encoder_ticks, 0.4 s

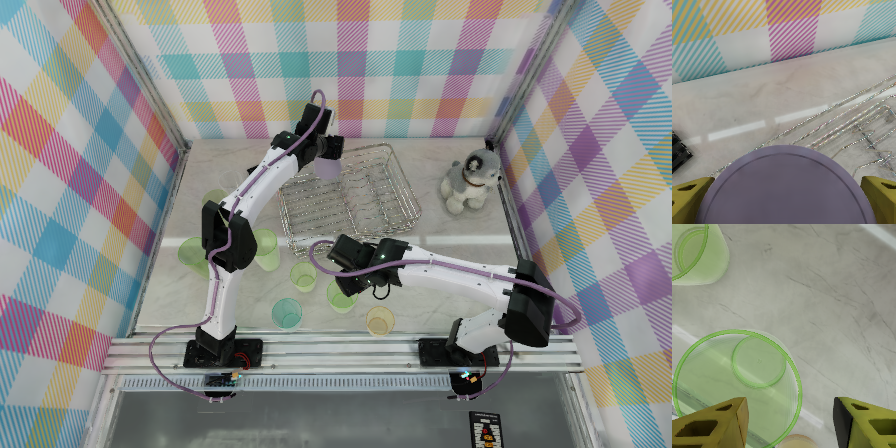R joints 65 83 64 -52 8 28, 160 -34 134, 26 22 -94, 57 -82 -3, 39. L joints -30 125 123 -40 -11 -10, 536 39 229, 73 -19 -66, -25 -97 0, 65. Camera -161 -1 960, 50 1 -86, 0 -100 -1
2782,2987,2772,1452,2142,2370,39,1707,3469,3447,1595,1920,1934,65

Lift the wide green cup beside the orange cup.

2769,3020,2690,1580,2131,2359,40,1706,3463,3260,1785,1921,1932,24
